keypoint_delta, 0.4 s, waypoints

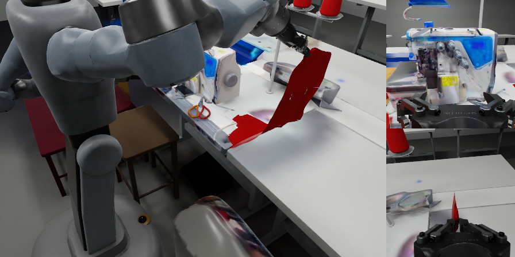R 330 345 797, 68 61 40, 47 5 -88, 9. L -125 617 1193, 88 25 42, 43 1 -90, 103. Camera 751, 0 61 79, 100 0 0

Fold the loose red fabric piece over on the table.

R480480540504500492496500508
